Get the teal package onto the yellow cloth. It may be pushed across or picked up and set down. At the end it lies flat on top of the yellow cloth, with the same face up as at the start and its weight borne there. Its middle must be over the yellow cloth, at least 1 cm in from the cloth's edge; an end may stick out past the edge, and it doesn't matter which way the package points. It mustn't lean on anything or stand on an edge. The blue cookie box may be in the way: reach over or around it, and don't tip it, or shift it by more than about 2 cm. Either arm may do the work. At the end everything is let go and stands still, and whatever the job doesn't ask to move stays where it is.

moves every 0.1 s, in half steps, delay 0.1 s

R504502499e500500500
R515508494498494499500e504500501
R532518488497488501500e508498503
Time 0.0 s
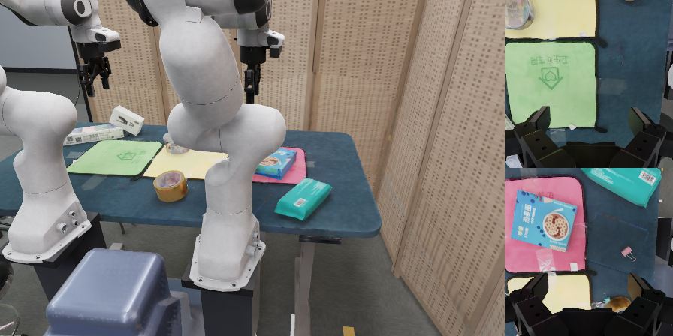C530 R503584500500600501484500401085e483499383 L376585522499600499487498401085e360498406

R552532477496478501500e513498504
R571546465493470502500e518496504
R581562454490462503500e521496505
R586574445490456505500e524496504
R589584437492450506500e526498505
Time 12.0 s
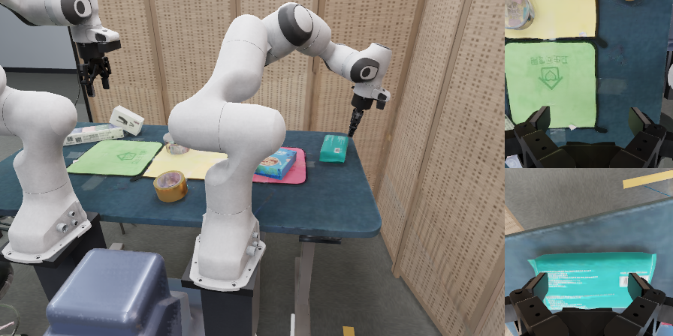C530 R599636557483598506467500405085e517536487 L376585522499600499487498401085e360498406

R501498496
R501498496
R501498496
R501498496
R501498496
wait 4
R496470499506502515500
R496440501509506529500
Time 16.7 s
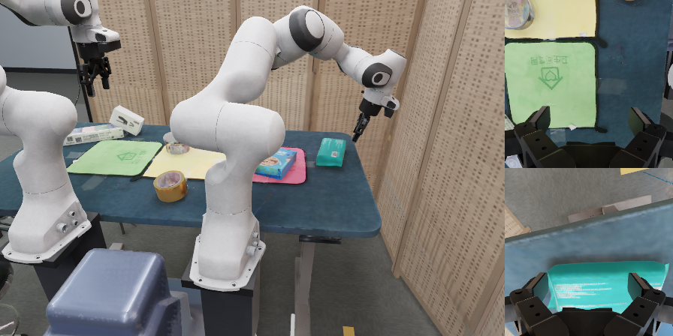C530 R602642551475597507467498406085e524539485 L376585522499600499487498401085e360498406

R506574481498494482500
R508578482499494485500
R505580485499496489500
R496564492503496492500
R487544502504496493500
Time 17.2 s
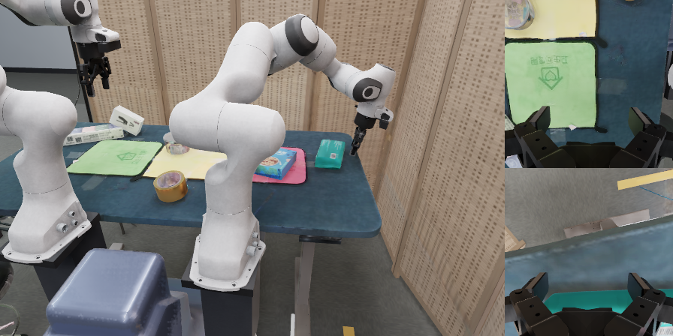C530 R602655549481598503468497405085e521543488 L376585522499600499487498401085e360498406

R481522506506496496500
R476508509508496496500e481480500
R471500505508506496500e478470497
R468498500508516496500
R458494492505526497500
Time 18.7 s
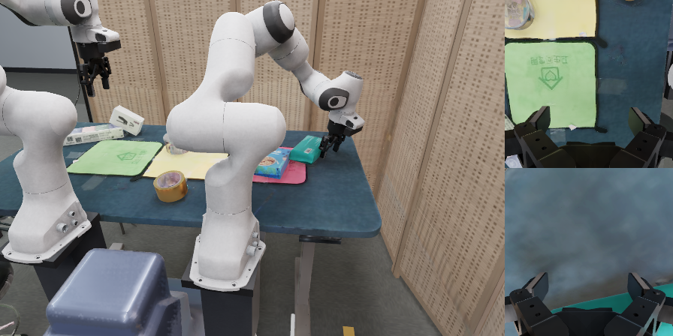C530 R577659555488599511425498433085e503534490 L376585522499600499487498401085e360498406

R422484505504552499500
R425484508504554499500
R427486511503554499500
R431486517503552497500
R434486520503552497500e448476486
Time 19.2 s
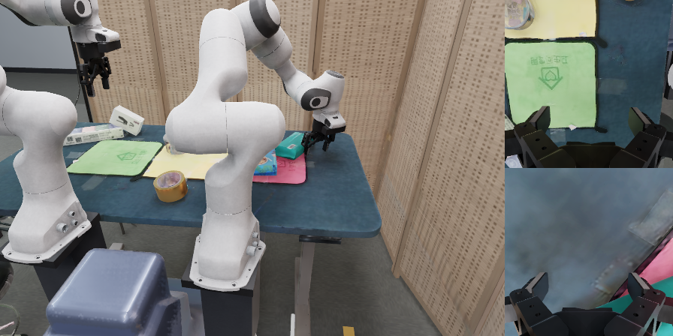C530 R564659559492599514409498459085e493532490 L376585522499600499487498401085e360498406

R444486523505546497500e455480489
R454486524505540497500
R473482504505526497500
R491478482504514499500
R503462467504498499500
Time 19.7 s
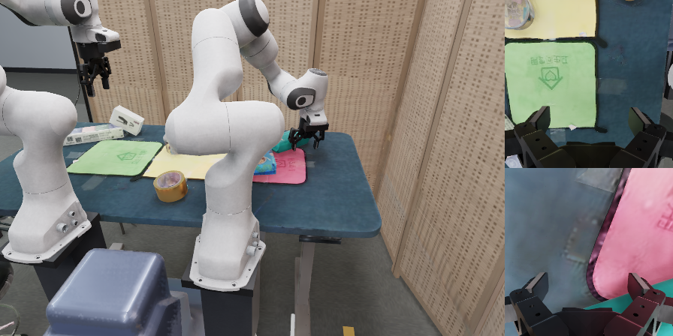C530 R556658565496599515403499477085e488530489 L376585522499600499487498401085e360498406

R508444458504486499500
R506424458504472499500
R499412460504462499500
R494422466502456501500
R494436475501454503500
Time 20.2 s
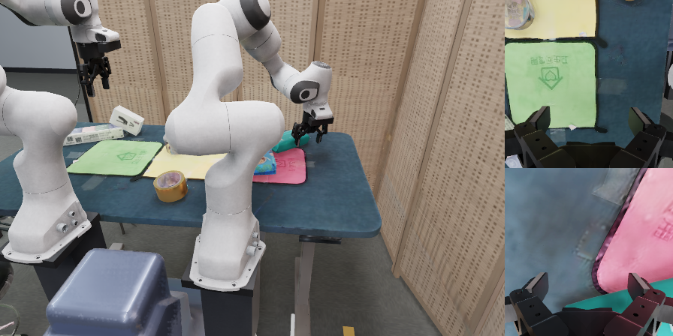C530 R559648562495599516407501464085e489525486 L376585522499600499487498401085e360498406

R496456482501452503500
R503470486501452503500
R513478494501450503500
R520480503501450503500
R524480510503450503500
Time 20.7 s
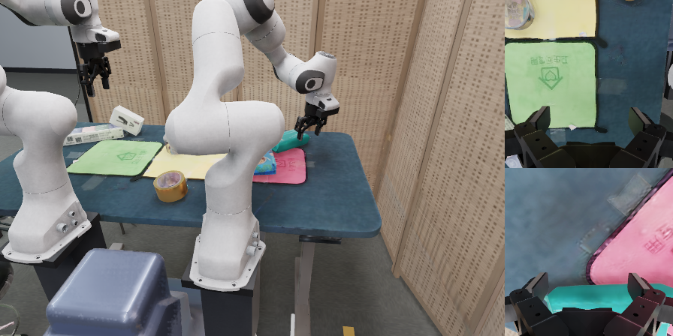C530 R559642561490599512421500439085e491522483 L376585522499600499487498401085e360498406

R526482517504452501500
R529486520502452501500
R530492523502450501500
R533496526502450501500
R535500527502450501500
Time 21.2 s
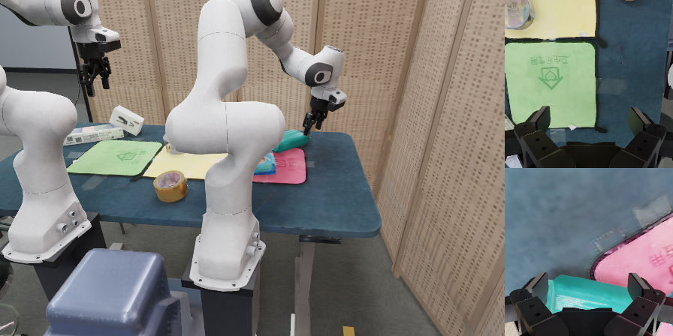C530 R563639565486598510441500419085e497523484 L376585522499600499487498401085e360498406

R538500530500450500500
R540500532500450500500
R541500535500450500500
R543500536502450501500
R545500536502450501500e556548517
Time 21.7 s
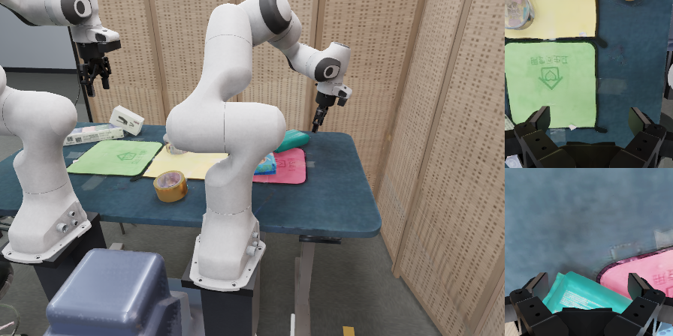C530 R569637570483599505467499406085e503529487 L376585522499600499487498401085e360498406

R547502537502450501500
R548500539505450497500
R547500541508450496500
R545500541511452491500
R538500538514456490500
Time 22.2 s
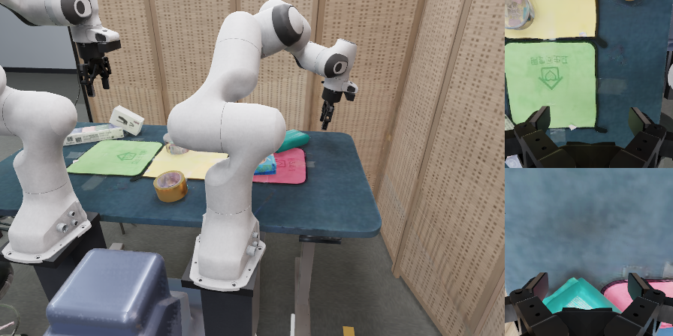C530 R577636577485599503495502400085e510535489 L376585522499600499487498401085e360498406

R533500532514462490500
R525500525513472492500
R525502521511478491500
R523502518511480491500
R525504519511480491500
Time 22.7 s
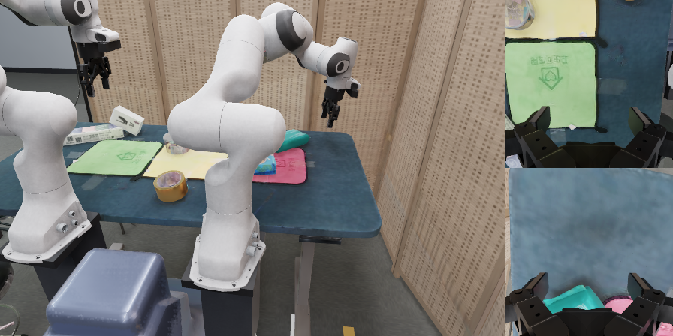C530 R580635580488599506511507401085e512538489 L376585522499600499487498401085e360498406

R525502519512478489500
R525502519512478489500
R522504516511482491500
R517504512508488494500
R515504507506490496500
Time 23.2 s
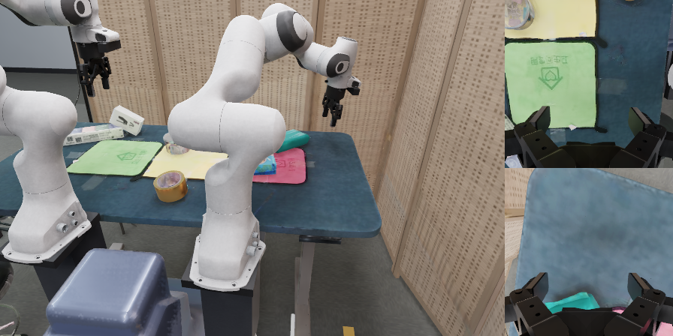C530 R582635583492599509520511403085e513538489 L376585522499600499487498401085e360498406

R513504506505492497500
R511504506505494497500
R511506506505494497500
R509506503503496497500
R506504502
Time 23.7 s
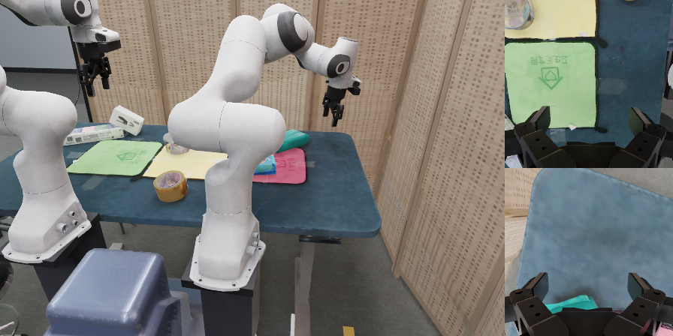C530 R584635583492599511522512403085e513539489 L376585522499600499487498401085e360498406

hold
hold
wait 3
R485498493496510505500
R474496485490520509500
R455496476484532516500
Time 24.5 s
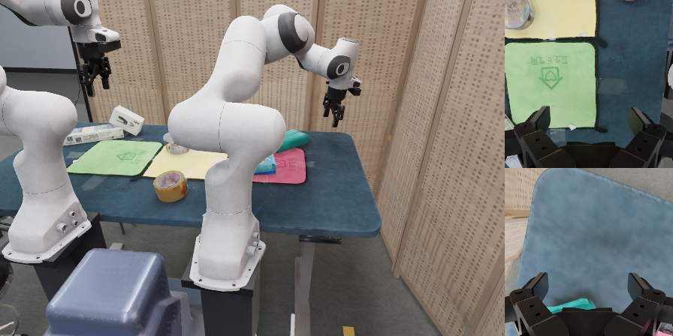C530 R584636584492599511521512403085e513539490 L376585522499600499487498401085e360498406

R439494467478542522500
R430488464478548520500
R426484462480552516500
R426480458485554512500
R422480450489554509500
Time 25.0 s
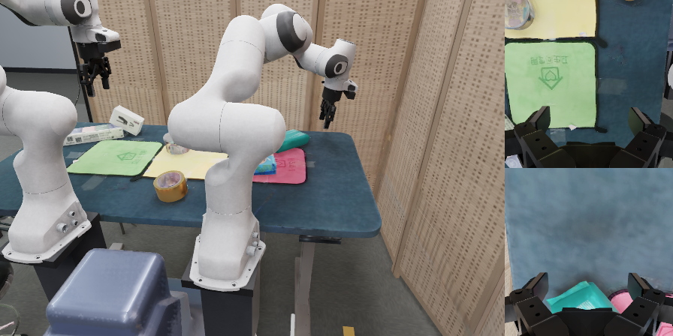C530 R575637580485599504495503400085e510537489 L376585522499600499487498401085e360498406

R419480445494554506500
R420480443498556506500
R420482443501556504500
R421482440501558504500
R421484440501558504500
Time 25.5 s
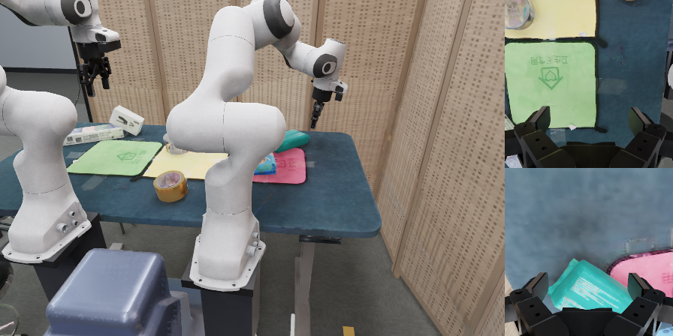C530 R563635575485599506467500406085e501528486 L376585522499600499487498401085e360498406

R421484440501558504500
R421486440501558504500
R423486440501556504500
R441486450501542504500
R446488452503540503500
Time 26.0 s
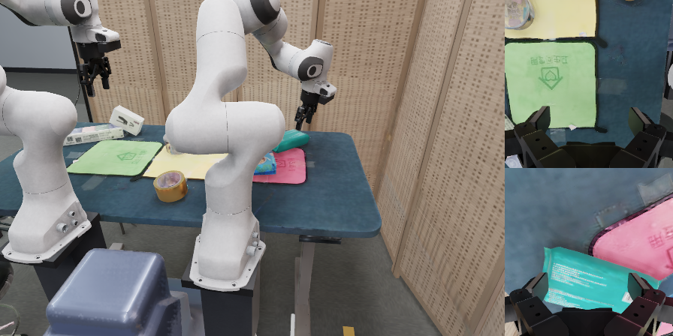C530 R552635569487599509441500419085e492520481 L376585522499600499487498401085e360498406

R453488457503538503500
R457488458503538503500
R462488464501532504500
R465488467503528505500
R470488471503526505500e488468466
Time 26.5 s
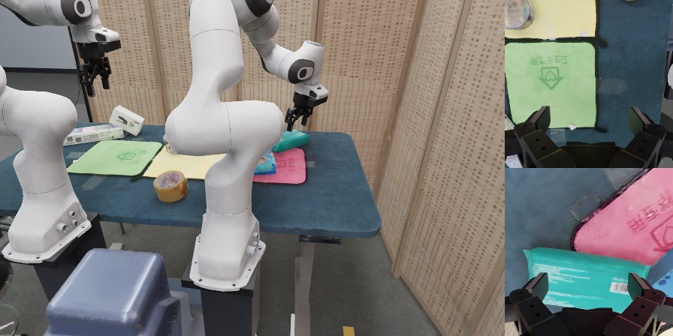C530 R546635565489599511429500429085e488515477 L376585522499600499487498401085e360498406

R472488471503524503500
R471488473503524503500
R469490473501524504500
R470490475501522504500
R478490478501518504500
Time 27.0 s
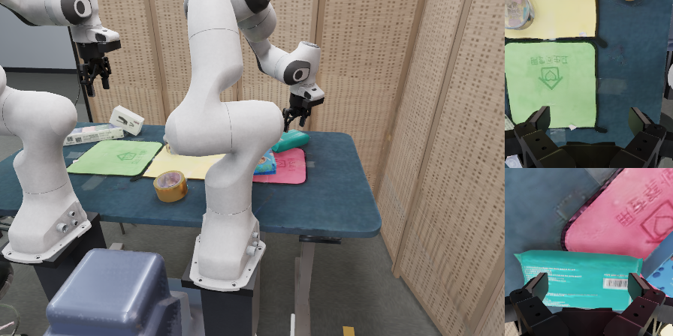C530 R543635563490599513423501436085e487513475 L376585522499600499487498401085e360498406

R484488480501514503500
R489488482501512503500
R491488482501510503500
R491488482501510503500
R491488484501510503500
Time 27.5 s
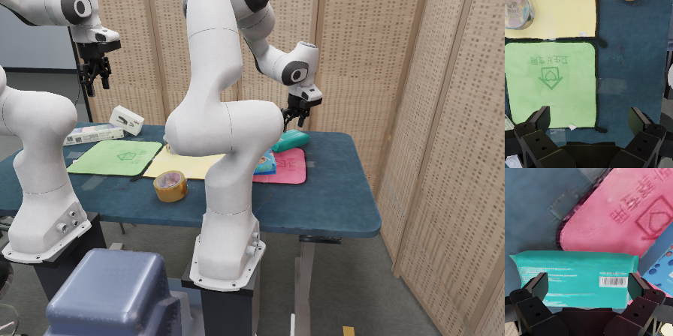C530 R542635562490599513421500438085e486512474 L376585522499600499487498401085e360498406

R490490486501508503500
R492492491501506503500
R495496496
hold
hold
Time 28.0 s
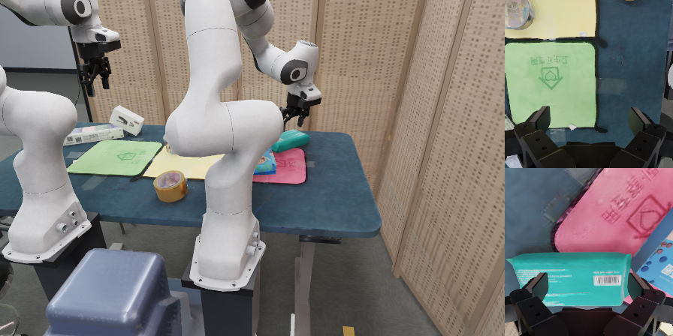C530 R540633560490598514419500441085e485510472 L376585522499600499487498401085e360498406

R503502503
R503502503
R503502503
R503502503
R503502503
R503502503
R503502503
R503502503
R515528494
R526554486
R529582482
R527602482
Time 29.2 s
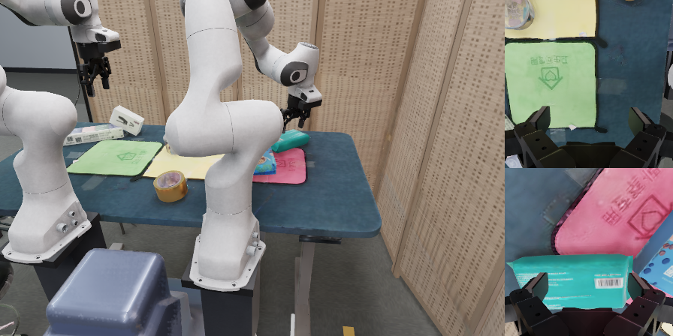C530 R542637559490598515418500443085e486512474 L376585522499600499487498401085e360498406

R519586487
R510584495
R503580505502494501500
R496566518502494501500
R494554525502494501500
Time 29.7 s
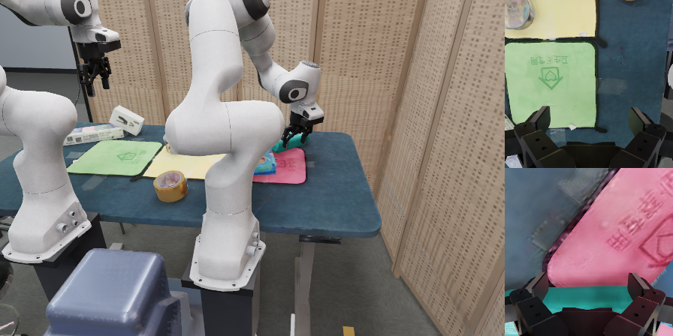C530 R544652556491599513418500443085e486519481 L376585522499600499487498401085e360498406

R491534533502494501500
R488520536504494501500
R484510535503504503500
R481506532503512503500
R480506529501520503500
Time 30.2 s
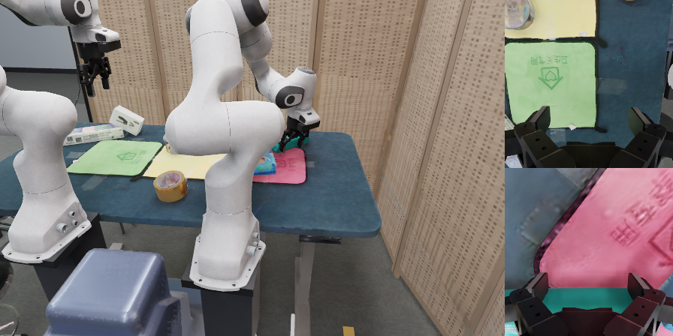C530 R541656560491599514417500444085e486522483 L376585522499600499487498401085e360498406

R476506528502524501500
R473506529500526500500
R473506531500526500500
R473506529500526500500
R478506528500526500500
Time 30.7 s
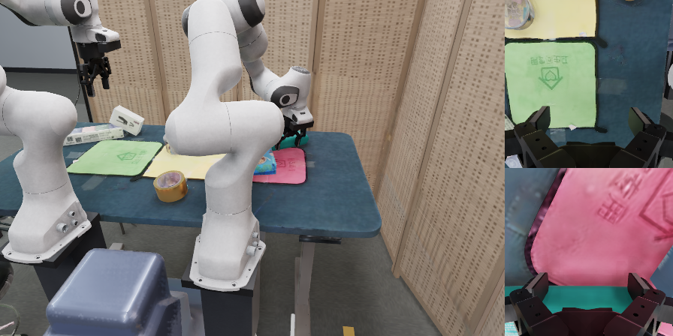C530 R537656564492598516409500458085e483523484 L376585522499600499487498401085e360498406

R482504528500524500500
R486504529498522499500
R495494520499514497500
R505484510499508497500
R509462503
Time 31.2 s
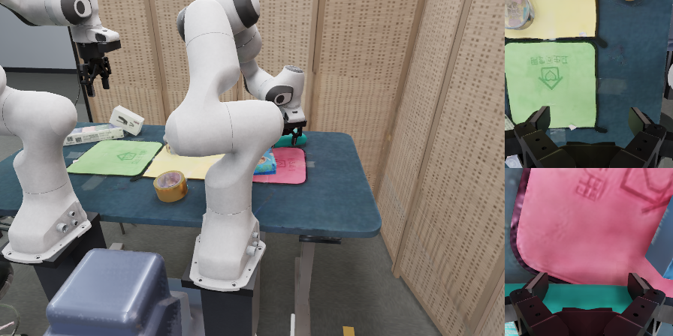C530 R534655567494598517405500468085e480523483 L376585522499600499487498401085e360498406

R511442499
R501420496496496501500
R490404492491490501500
R468414481485476501500
R453430471479464499500e499450453
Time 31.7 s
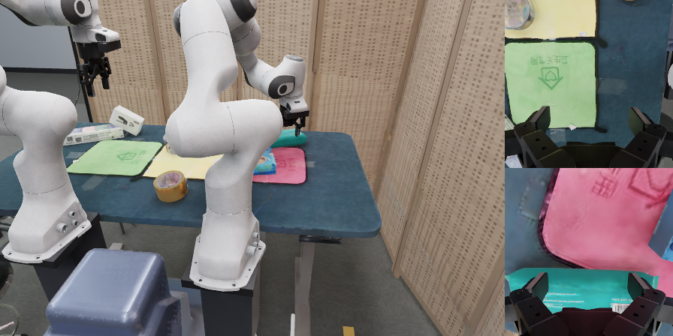C530 R537643568498599515406503465085e478519480 L376585522499600499487498401085e360498406

R438452460478456497500
R431468454479452495500
R426476445480450495500
R423480440480448495500
R423482436483446494500
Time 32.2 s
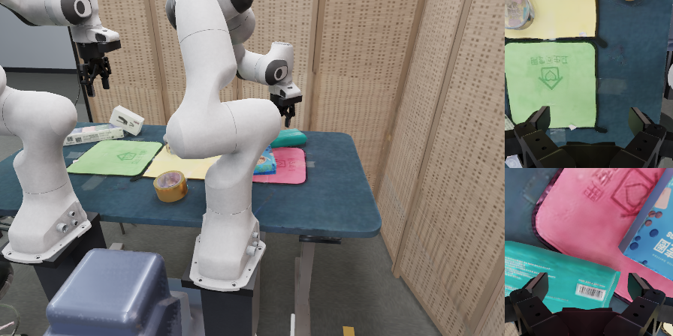C530 R526637564501600504420503440085e476513473 L376585522499600499487498401085e360498406

R423480434485444495500
R421482433487444496500
R421482433489444496500
R421484435491442495500
R421484435493442496500
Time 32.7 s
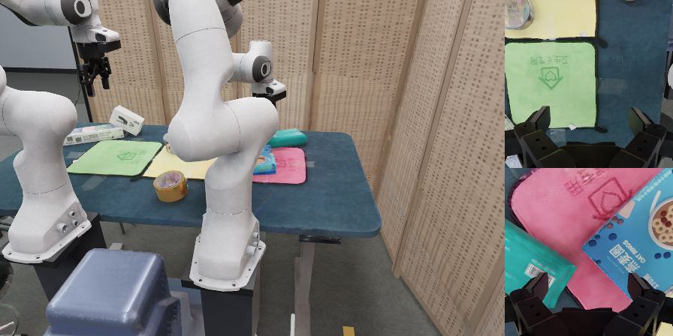C530 R511635556506600497443501418085e472508466 L376585522499600499487498401085e360498406

R420486437496442494500
R420486437496444494500
R420488437497444495500
R421488440497444495500
R446490452498458499500
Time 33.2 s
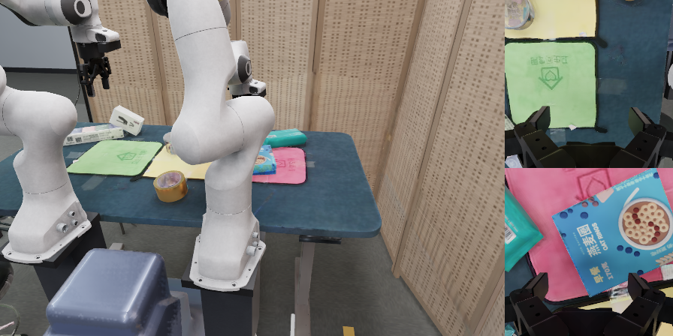C530 R495634548514599497473501404085e470502457 L376585522499600499487498401085e360498406

R453490457498462499500
R462490462498464499500
R464490463501466498500
R469492468500472500500
R472492471500474500500
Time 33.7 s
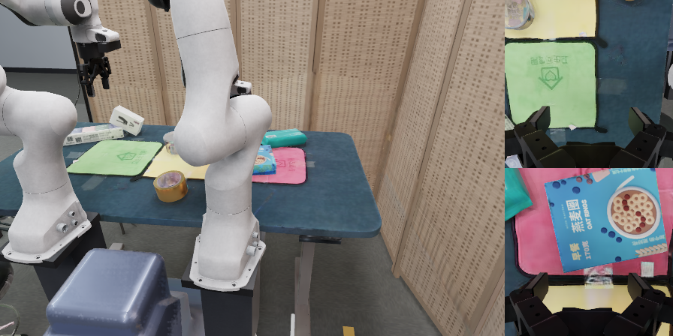C530 R486633543516599499492500400085e471499451 L376585522499600499487498401085e360498406

R479492476500478500500
R484492480500480500500
R486492480500482500500
R487492481500484500500
R487492483500484500500
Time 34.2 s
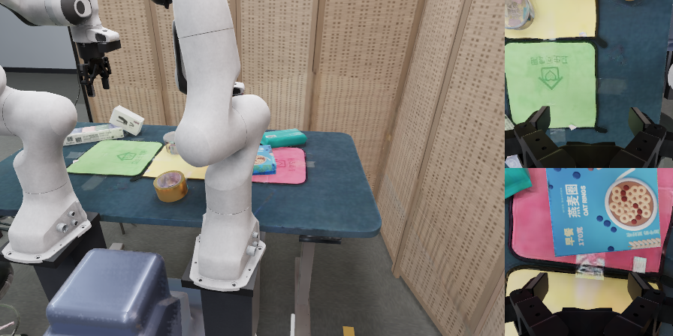C530 R481633540518598500502500400085e472498449 L376585522499600499487498401085e360498406

R487494483500484500500
R491494484502488501500
R496494488501490503500
R501494490501494503500
R504492493
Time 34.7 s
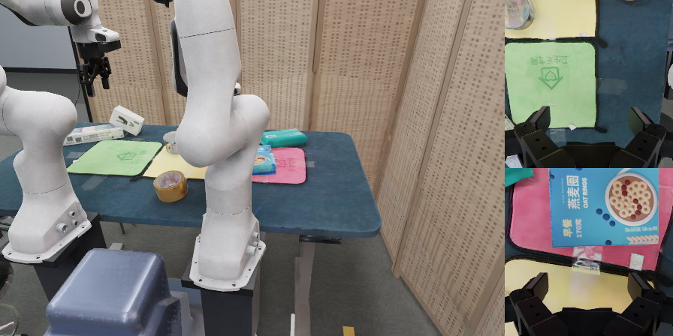C530 R479633539518598501506500400085e473497448 L376585522499600499487498401085e360498406

R504492493
R504492493
R503494492
R502496494
R501498496
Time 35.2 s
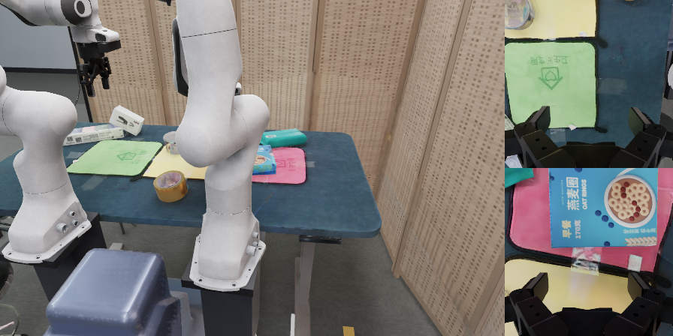C530 R480632538517599502508500400085e475497447 L376585522499600499487498401085e360498406

R500498500
hold
hold
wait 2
R506532502
R510560501499498497500
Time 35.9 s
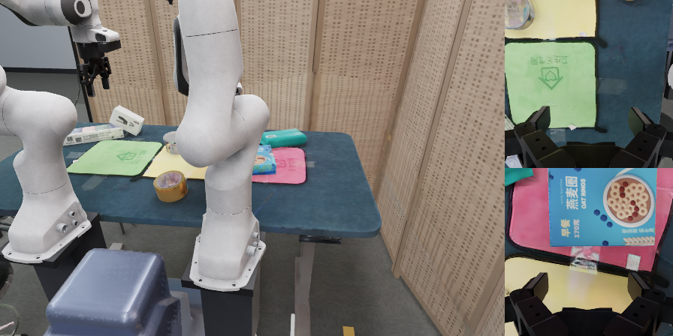C530 R479632538516599502509501400085e475497447 L376585522499600499487498401085e360498406

R511562499
R511582499
R509596503
R506586506
R509592505
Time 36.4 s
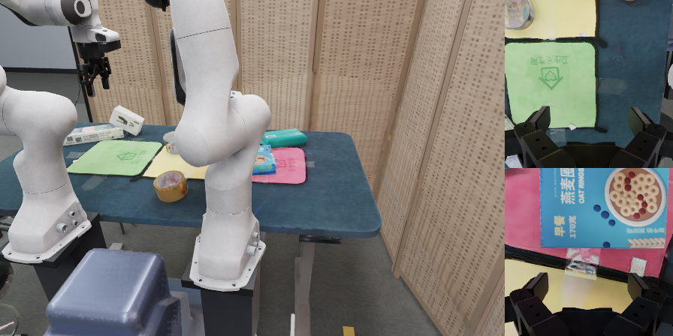C530 R480643537516599502510501401085e468501452 L376585522499600499487498401085e360498406

R508594507
R515576511
R523560512
R526540515
R526524517
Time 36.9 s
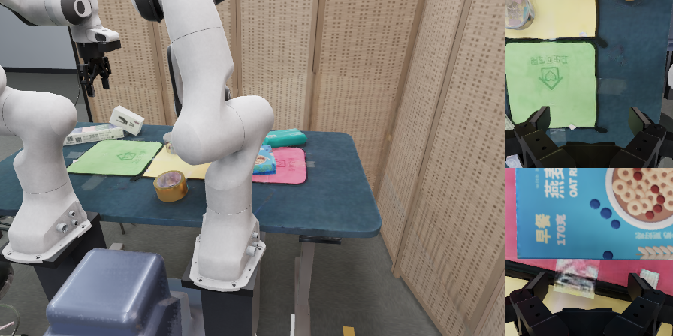C530 R484654536518598502511500401085e463506460 L376585522499600499487498401085e360498406

R525518521499510502500
R522514522499516504500
R523516525499522502500
R526516524497524501500
R530518523496528501500
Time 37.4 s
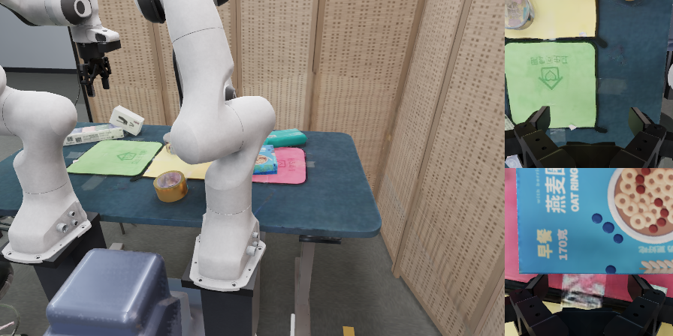C530 R488654539517598503504502400085e464507462 L376585522499600499487498401085e360498406

R533518520496532501500
R538518519494536500500
R540518518494538500500
R543518517494538500500
R543518517494538500500
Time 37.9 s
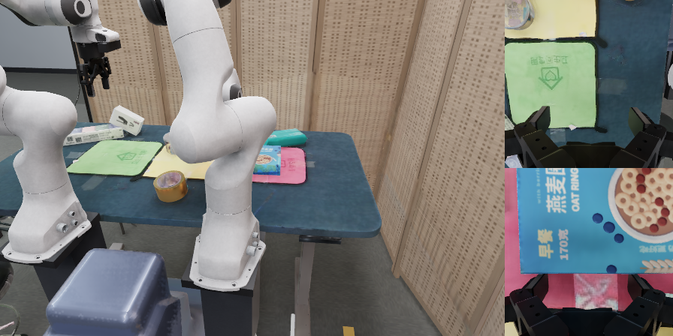C530 R495654542517599500488502401085e465509465 L376585522499600499487498401085e360498406

R542518514494536500500
R538518513496536501500
R535518510496534501500
R533518509494534500500
R530518506494530500500
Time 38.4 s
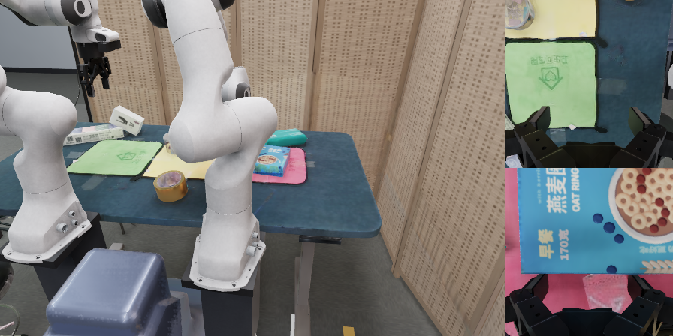C530 R502654544516599498472502404085e466510467 L376585522499600499487498401085e360498406

R530518504494528500500
R513510506494520500500
R497504508494516500500
R487484508496512501500
R480466508496510501500
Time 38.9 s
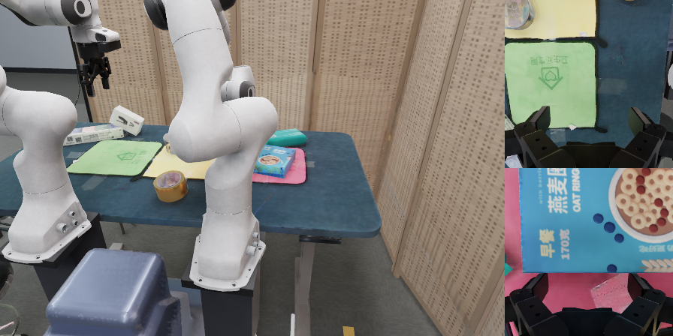C530 R505653545516599496464502407085e467510467 L376585522499600499487498401085e360498406

R479438506496508501500
R478414501496506501500
R497396503495492503500
R511386506495480503500
R534400512494470504500
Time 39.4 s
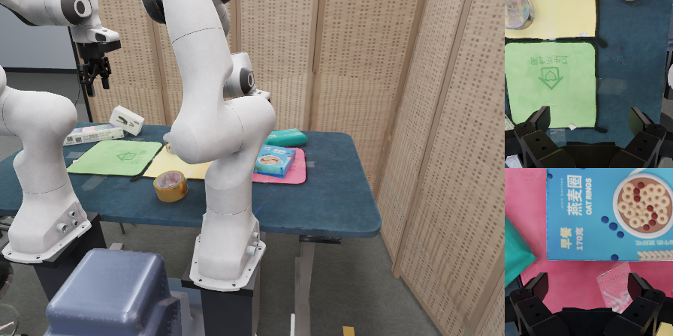C530 R505638548519598497469503405085e469506462 L376585522499600499487498401085e360498406

R551418519494464504500
R538452513494474504500
R521478505495484503500
R505494497493494502500
R497502497494496500500
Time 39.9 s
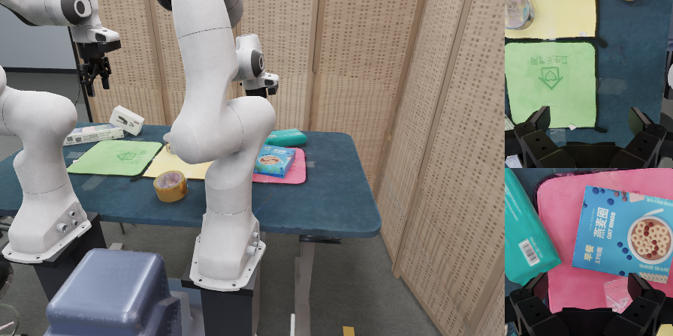C530 R512628550517599500483503401085e475501456 L376585522499600499487498401085e360498406

R495502496494498500500
R494502498
R496502501
R497500503
R501500504
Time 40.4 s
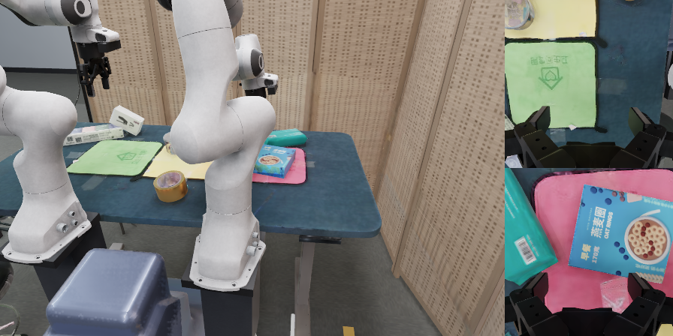C530 R511628550517599498485500401085e475501456 L376585522499600499487498401085e360498406

R503502503
R506502502
R504504501
R504504501
hold
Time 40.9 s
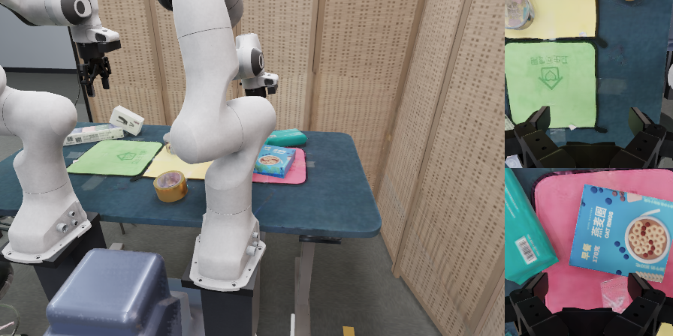C530 R512628550517599497484500401085e475501457 L376585522499600499487498401085e360498406

hold
hold
hold
hold
hold
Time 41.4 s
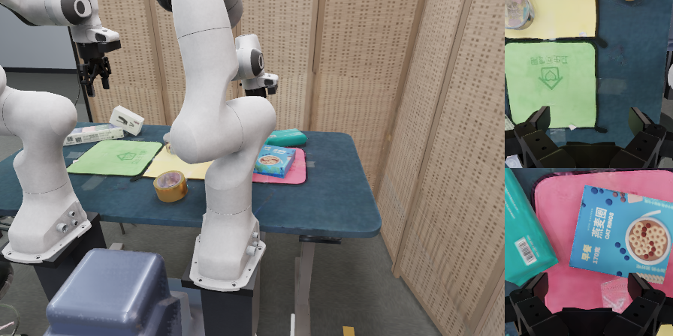C530 R512628550517598497484500401085e476502458 L376585522499600499487498401085e360498406

R521500520503494505500
R544500538502488511500
R545500541502490511500
R557504549502488511500
R557506555500484513500
R559510562499480515500
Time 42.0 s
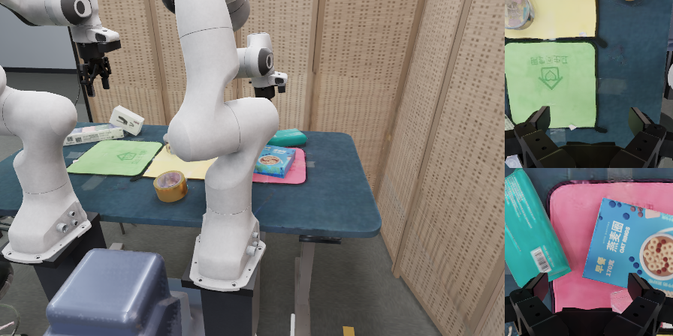C530 R521628557512599500492501400085e478504463 L376585522499600499487498401085e360498406

R544510551498486512500
R549512555500486513500
R550512559499484515500
R557512568499480516500
R547510554500486513500
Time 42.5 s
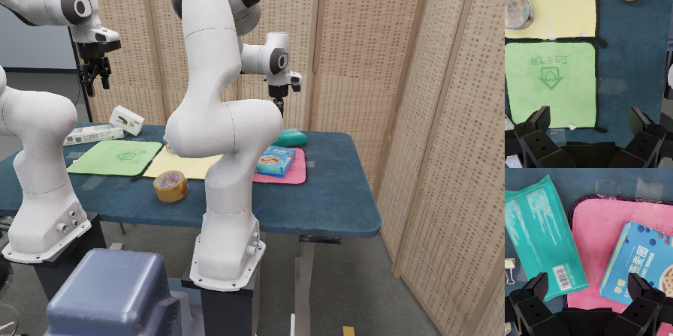C530 R531629566503600500503500400085e483510471 L376585522499600499487498401085e360498406

R550512557500486513500
R551516562500484513500
R557516570499480515500
R544514557500484513500
R549516561500484513500
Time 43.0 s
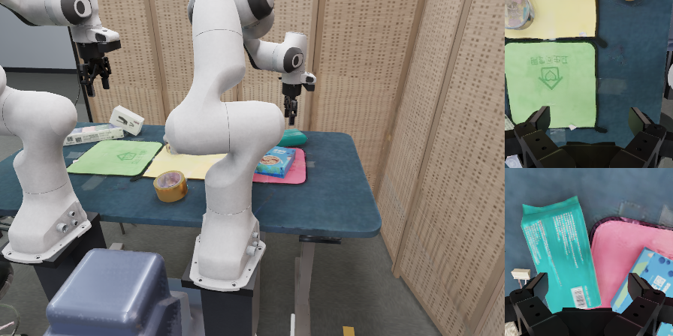C530 R542631574496600499513499401085e491519480 L376585522499600499487498401085e360498406

R550518563499484515500
R551516568499482515500
R547514562500484513500
R541514558504486508500
R531512553509488505500
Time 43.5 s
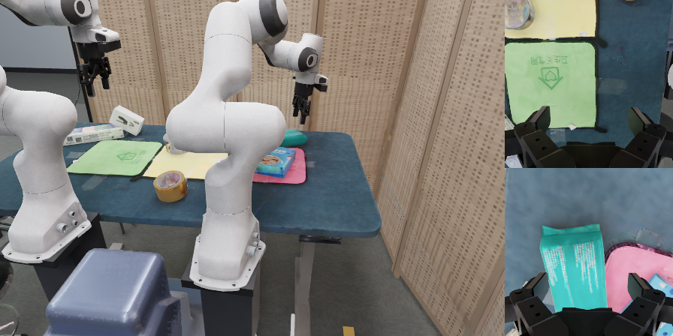C530 R553633582489599497522500402085e499529487 L376585522499600499487498401085e360498406

R522510548509490503500
R514506539509490503500
R512504534509492503500
R509502529509492503500
R511500525509494503500
